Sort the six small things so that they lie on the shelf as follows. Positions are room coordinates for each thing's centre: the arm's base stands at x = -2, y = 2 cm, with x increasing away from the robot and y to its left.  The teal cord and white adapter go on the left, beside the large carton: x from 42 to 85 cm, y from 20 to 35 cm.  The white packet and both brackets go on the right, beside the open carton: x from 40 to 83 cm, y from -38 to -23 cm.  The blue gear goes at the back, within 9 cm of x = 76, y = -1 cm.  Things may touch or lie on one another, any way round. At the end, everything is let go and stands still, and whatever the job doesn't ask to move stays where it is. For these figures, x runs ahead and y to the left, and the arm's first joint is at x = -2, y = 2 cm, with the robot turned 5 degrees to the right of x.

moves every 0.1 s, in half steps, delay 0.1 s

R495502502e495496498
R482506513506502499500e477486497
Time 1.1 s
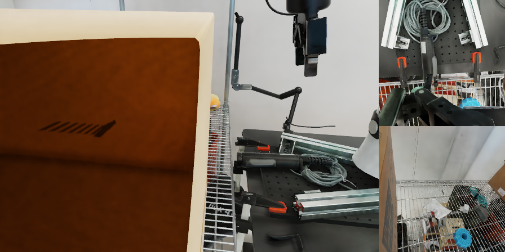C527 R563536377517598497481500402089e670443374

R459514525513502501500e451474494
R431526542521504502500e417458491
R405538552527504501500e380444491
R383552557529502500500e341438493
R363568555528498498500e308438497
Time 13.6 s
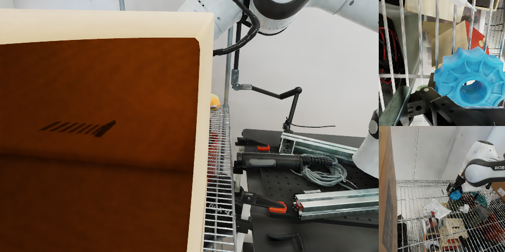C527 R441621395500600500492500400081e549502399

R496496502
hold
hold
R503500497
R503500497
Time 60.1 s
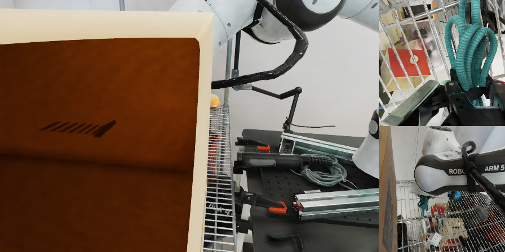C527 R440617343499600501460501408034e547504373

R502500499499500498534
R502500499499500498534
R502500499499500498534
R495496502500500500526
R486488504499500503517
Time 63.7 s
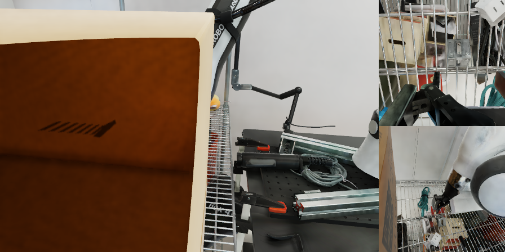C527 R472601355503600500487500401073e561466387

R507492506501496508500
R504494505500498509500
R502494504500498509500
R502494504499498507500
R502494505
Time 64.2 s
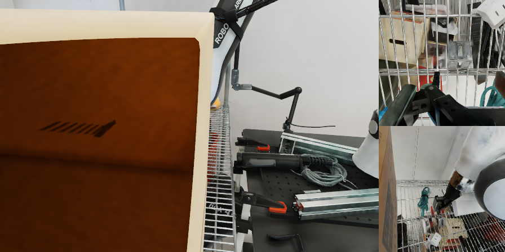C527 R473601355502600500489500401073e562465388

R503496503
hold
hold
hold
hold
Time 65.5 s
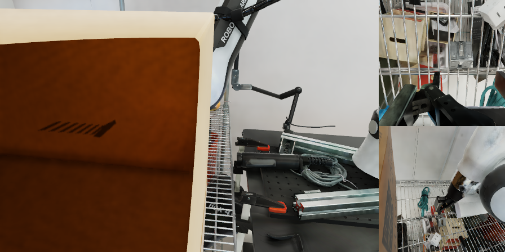C527 R474600356500600500489500401073e562464388

R489574494500504500500
R484588494
R481574497
R480568496
R481560497
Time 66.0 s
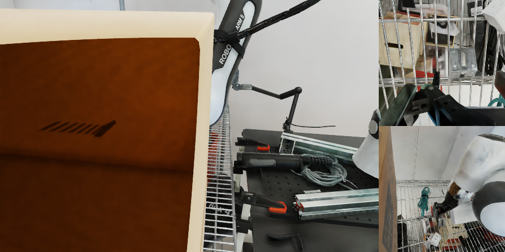C527 R475610355501600499487499401073e559469389

R481548497
R484546498
R484542498
R485540500
R487538499
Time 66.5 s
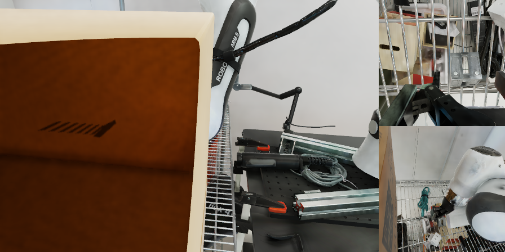C527 R474616355501600498487499401073e556474388

R487536501
R489528500
R489522500
R490518502
R492514501
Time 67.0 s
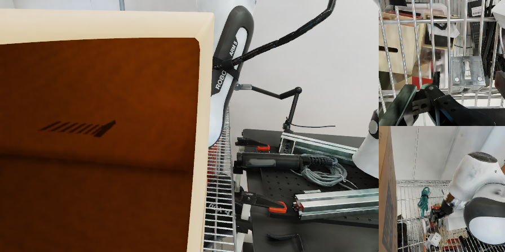C527 R475620355501600498487498401073e555476388

R493510503505500502460
R495506502505500502460
R495506502505500502460
R495506502505500502460
R495506502505500502460
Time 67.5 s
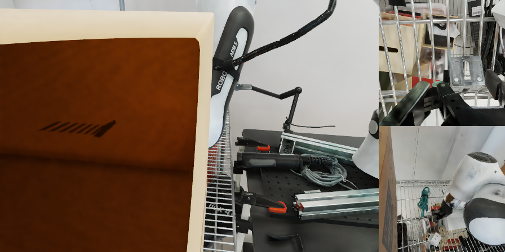C527 R474620355501600499486499401046e555476388

R494506505504498500460
R494506505504498500460
R494506505504498500460
R495506504503498501460
R497506503
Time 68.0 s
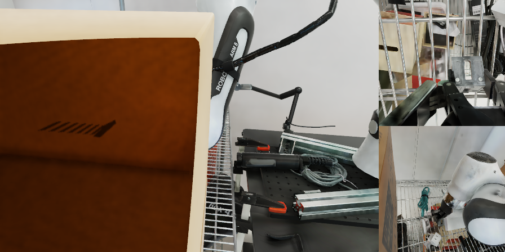C527 R474620355500600499486499401040e555476387

R500506504
R502506504
R502506504
R502506504
R503506503
R503506501
R504506500
R504506500
R504484500
R504464500
R504424505
R506386508
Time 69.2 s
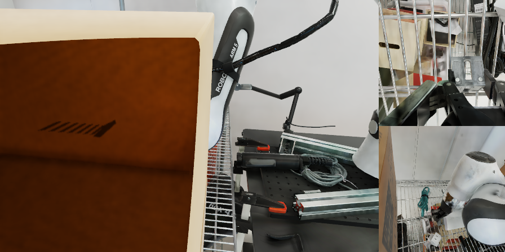C527 R473619355499600500487500401040e555475387

R513374529501502497490
R524376548503504497490
R535404568502504495490
R540430579502504495490
R542454582501504493490
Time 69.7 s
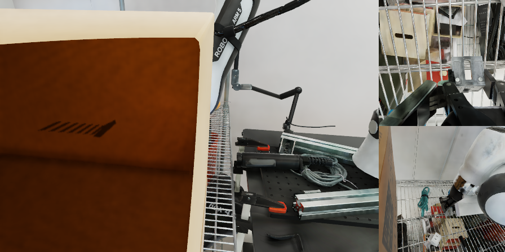C527 R471604364497600502483502401040e561466389

R540468583499504494490
R536474580499504494490
R532474580
R529472579501504497490
R525472581
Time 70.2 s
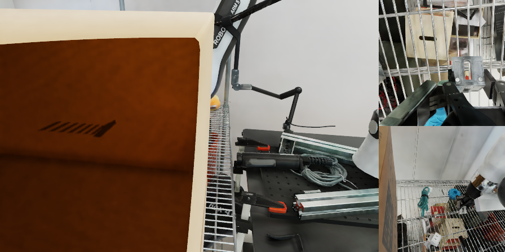C527 R474603381499600503479503402040e565463396

R525472581502504499490
R523472580
R523474580500504500490
R520474579
R520474579500504500490
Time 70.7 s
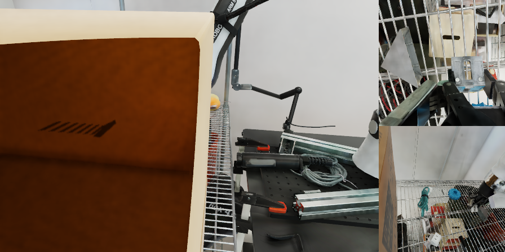C527 R477602399500600506475506403040e567461401

R518476578
R517476576501504502490
R515476577
R513476577499504503490
R511476578499504503490
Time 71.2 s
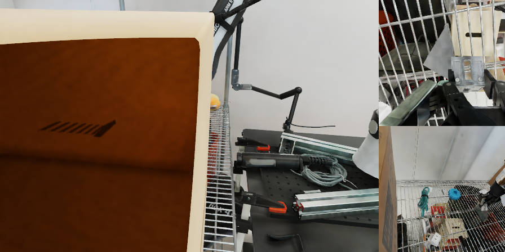C527 R480602417501600508472508404040e570461406

R509476579499504503490
R505476579499504503490
R504478577499504503490
R502480578
R502482578498504501490
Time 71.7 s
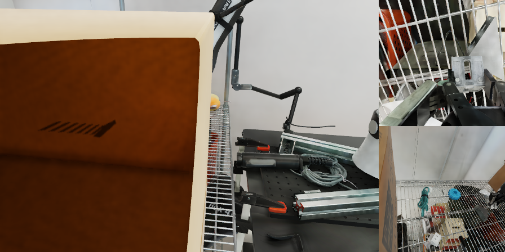C527 R483601434501600509468509406040e572461411

R500486579498504501490
R499490580498504501490
R499496580497504499490
R500506579497504499490
R500516577497504499490
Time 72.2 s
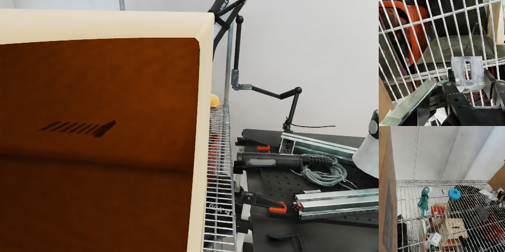C527 R485600451500599511464511407040e574463416

R493536567497504499490
R485550555
R480544533
R477546517
R478542505
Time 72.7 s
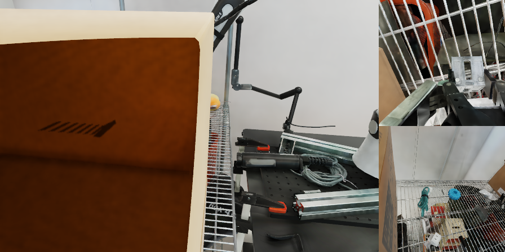C527 R486607463502599512461512409040e572469421

R479540503
R481526502
R483520501
R483516501
R482514499
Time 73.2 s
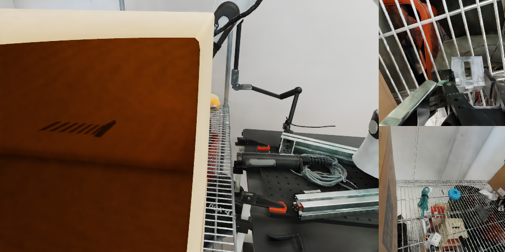C527 R486615464502599510461510409040e569475423

R484514498
R484508498
R488506497
R490506498
R492506497
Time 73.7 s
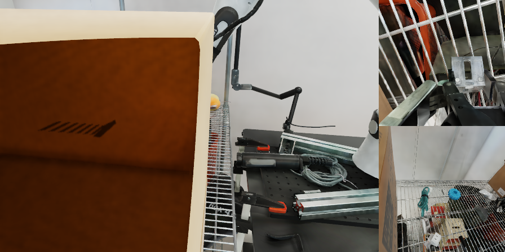C527 R486618463502600510461510409040e569477424

R491504495
R491500495
R491500495
R491500495
R491500495
R491500495
R493500494
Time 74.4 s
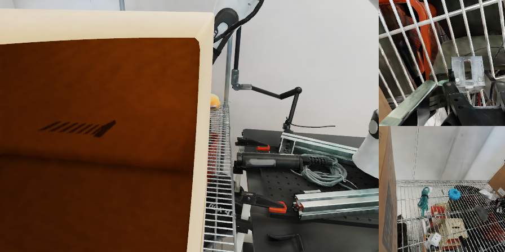C527 R486619464501599510462510408040e568478424

R493500494
R495500494
R495500494
R498500495
R498500496
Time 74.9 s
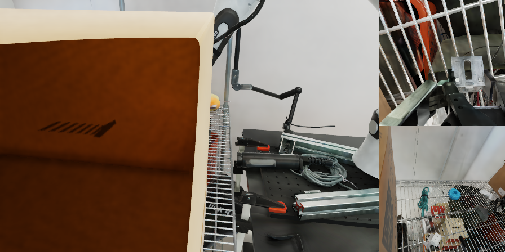C527 R485619463501599511463510408040e568478424

hold
hold
hold
hold
R501500502499502498523
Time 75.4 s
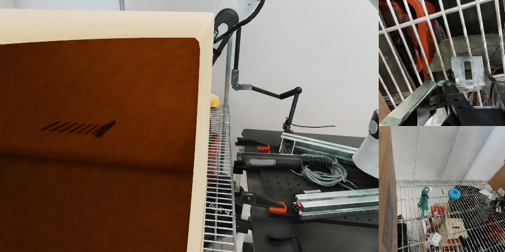C527 R485619463500599511462510408040e568478424

R501500502499502498523
R501500502499502498523
R501500502501500497517
R502496504502500499508
R502494504
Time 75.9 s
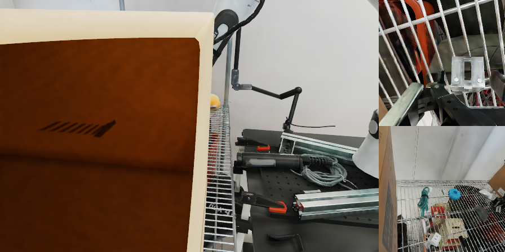C527 R485620463500599510461510408063e568478424

R501494502
R503496501
R503496501
R504496500
R504496500
R504496500
R508474499
R509452496
R512416488
R516390477499498498500
R513394457495492498526
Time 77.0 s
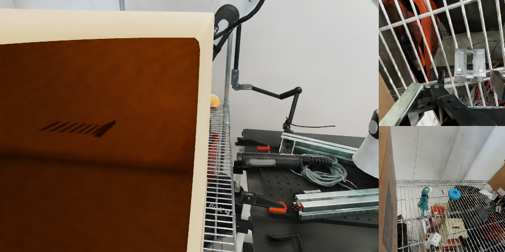C527 R484614464500599512462511408063e569475423

R510408439490488498526
R510438421488484499524
R512462411487480499515
R514480406487480499505
R515490403487480499500
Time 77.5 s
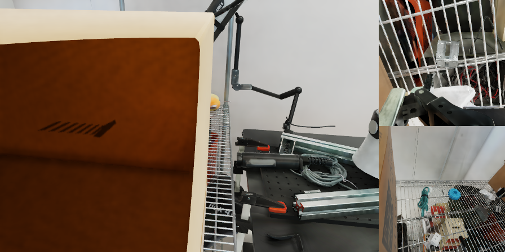C527 R482600454500599511468510406089e574465419

R514492404487480499500
R512492405487478499500
R511492432489484500500
R510490439492486501500
R509490443492486501500
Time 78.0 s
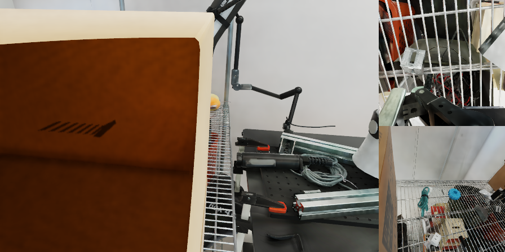C527 R483600438501600506479506403089e574462417

R507492442492486501500
R505492454492490501500
R505492458493490503500
R505492463493492503500
R503492463493492503500
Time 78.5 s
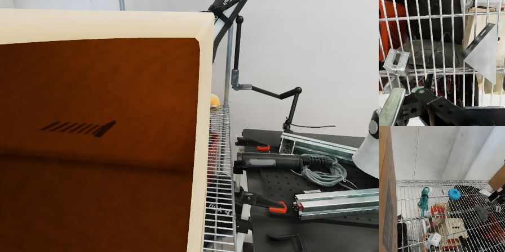C527 R483600431501600504484504401089e575461416

R502492466493492503500
R502490466495492502500
R503492468495492502500
R503490468495492502500
R502492471495492502500
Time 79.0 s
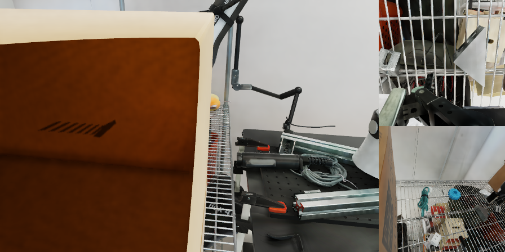C527 R483600427502600503487503401089e575461415

R503490477495494502500
R503492483495496502500
R503492488495496504500
R503492488495496504500
R503492488495498504500
R503490488495498504500
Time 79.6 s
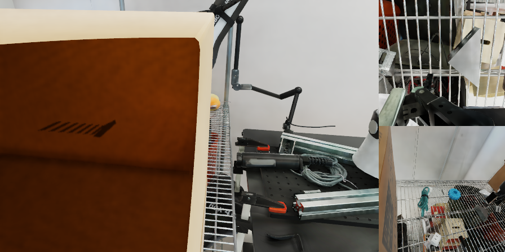C527 R483600425502600502489502401089e575461415

R500492491
R500494496
hold
hold
hold
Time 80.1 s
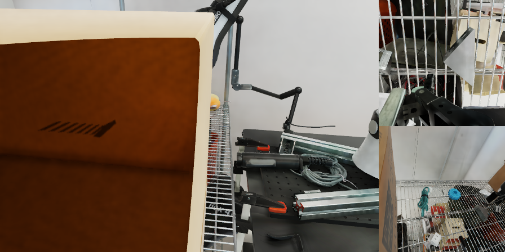C527 R483598424500600500490500401089e576459414

R499502503
R499502503
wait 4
R495526504500498500500
R491552509500494500500
R486576508500492500500
R484592507500492500500
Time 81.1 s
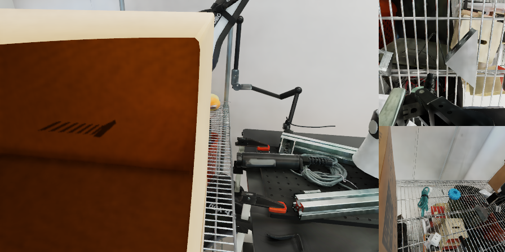C527 R484601424500600500490500400089e575460414

R481578506502494499500
R478572505
R478564505
R480552505
R483550506
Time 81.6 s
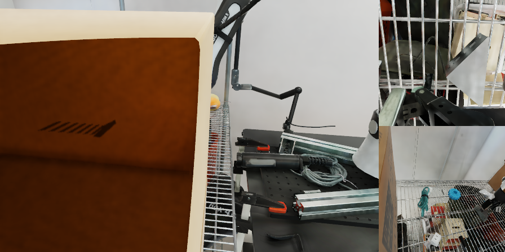C527 R484612425500600499493499400089e570467416

R485546505
R485542505
R486538504
R486536504
R486530504
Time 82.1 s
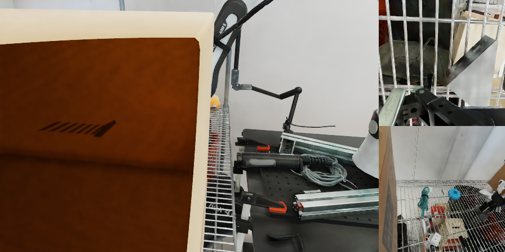C527 R484618425500600499494499400089e568471417

R488524503
R488520503
R490516502
R492514501
R494510501503500501460
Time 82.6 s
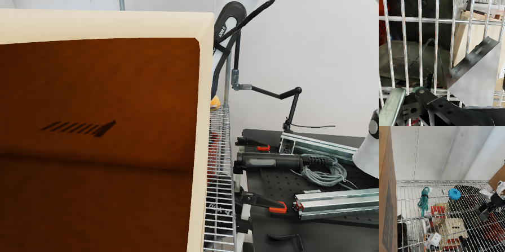C527 R484619425500600499494499400089e567472417

R494506501503500501460
R496506500503500501460
R496508500502500499460
R496508500502500499460
R496508500502500499460
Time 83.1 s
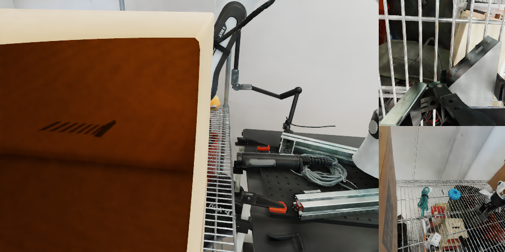C527 R484619425500600499494499400056e567472417

R496508500502500499460
R496508502502502499460
R498508501502502499460
R497508499
R497508499
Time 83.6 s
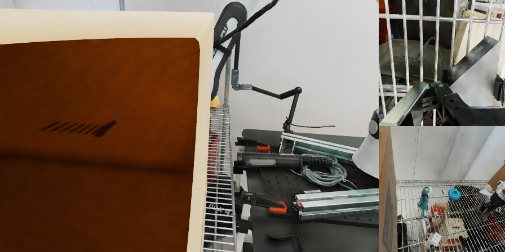C527 R484619425500600501494501400054e567472417

R497508499
R499508498
R501508497
R504508498
R504508498
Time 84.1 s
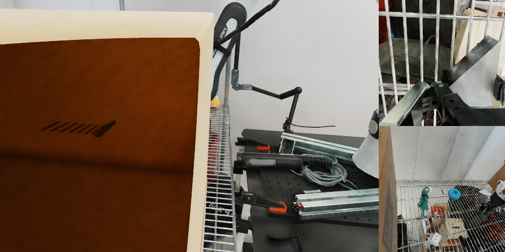C527 R483619425499600501494501400054e567472417

R504508498
R504486498
R504464498
R512430512501496497490
R521398528505492496490
R538392551508488494490
R555398568513484494490
R569424574513480494490
R578448577513478494490
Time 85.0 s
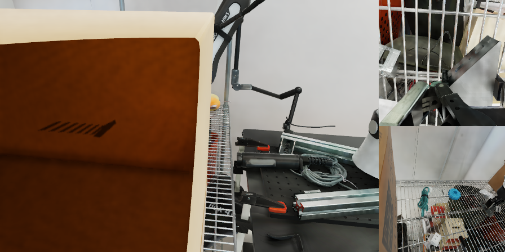C527 R483608432500600504497504400054e572467418

R581464578514478492490
R580472580515480493490
R574474581515480493490
R569474581514478496490
R560482580513478499490
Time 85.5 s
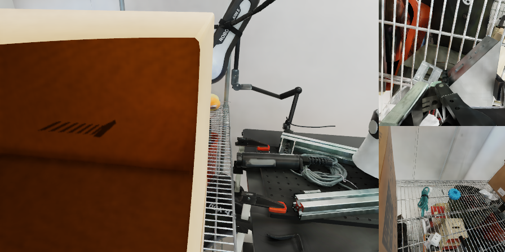C527 R494607448504599512507512401054e577463420

R552490577513478501490
R538490555510482502490
R527504536507486501490
R518514520503488503490
R514522516503488503490
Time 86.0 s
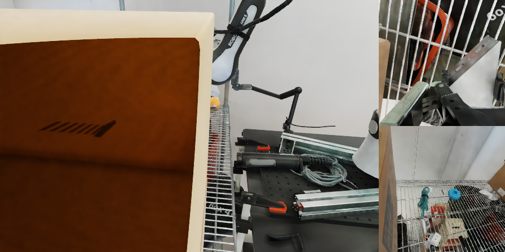C527 R502609461504598520516519403054e578463422

R509516509502490504490
R504514505502494504490
R499510503502494504490
R495508502502496504490
R493506503
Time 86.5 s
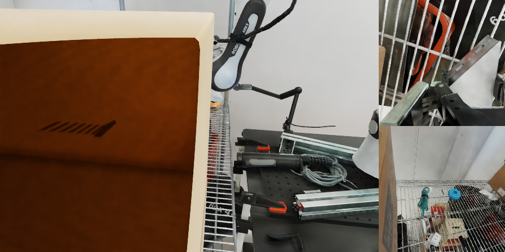C527 R504615462504598520519519404054e577466424

R493502503
R495500502
R498500501
R502502499
hold
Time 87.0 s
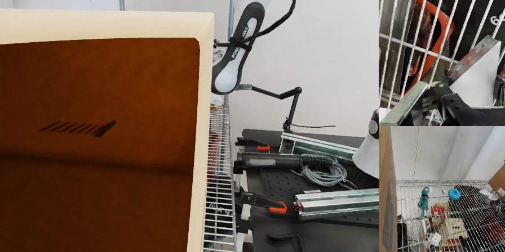C527 R504617462503598520520519404054e576468425

R503500497
R503500497
R503500497
R503500497
R503500497
R505498496
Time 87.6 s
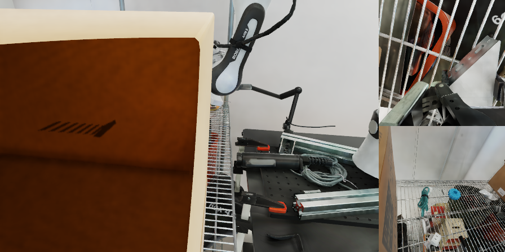C527 R504617462503598521520520404054e576468424

R505498496
R506496495
R506496495
R506496495
R506496495
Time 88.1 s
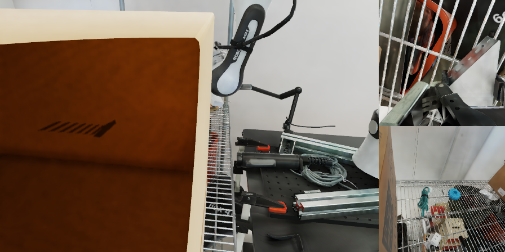C527 R504618462501598521520520404054e575468424

R506496495
R505496498
R503494501
R502494504
R500494504
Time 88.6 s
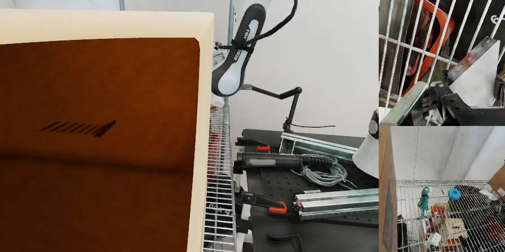C527 R505618461502598520520520404054e575467424

R498494505
R498494505
R498494505502500499523
R498494505502500499523
R497494503500500500523
R496496502500500500516
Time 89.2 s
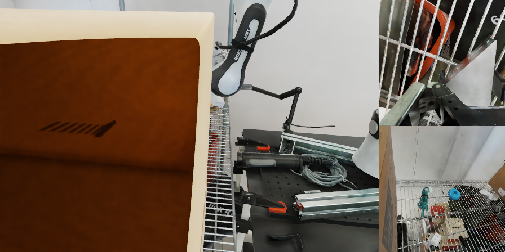C527 R505618461502598521520520404065e575467423

R498498501500500500508
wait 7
R503478497
R506454495
R507414492
R511384491
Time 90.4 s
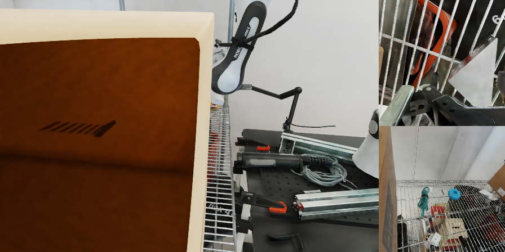C527 R504615462502598521519520404077e577465422

R509362496500498500512
R507354501500498500512
R510394502497498499509
R511438500
R512478497
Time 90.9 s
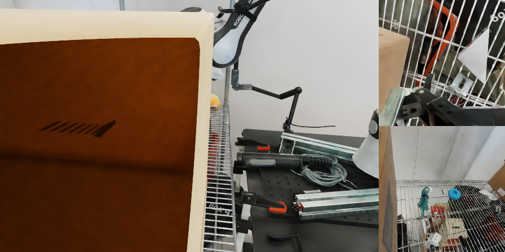C527 R503592462502598522519521404089e585453417

R512500497
R508506499
R504502500
hold
hold
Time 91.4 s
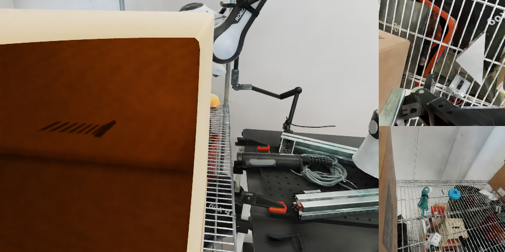C527 R505591461503598521519520404089e587452416

R496500500
R496500500
R496500500
R496500500
hold
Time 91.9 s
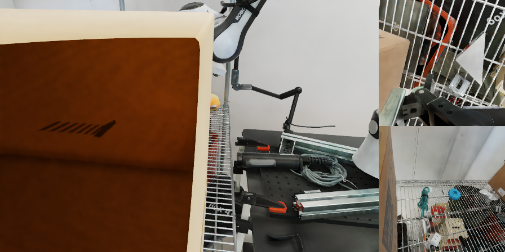C527 R505591461503598520520519404089e588452417

hold
hold
hold
hold
hold
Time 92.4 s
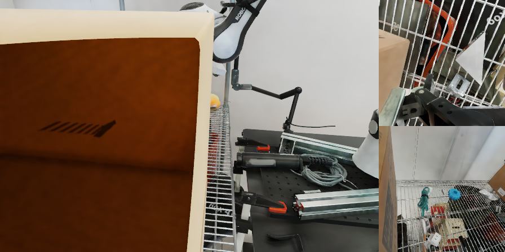C527 R505591461502598520520519404089e588452417

hold
hold
hold
hold
hold
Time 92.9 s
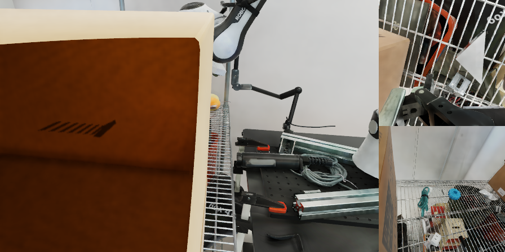C527 R504591461502598520520519404089e588452417

done
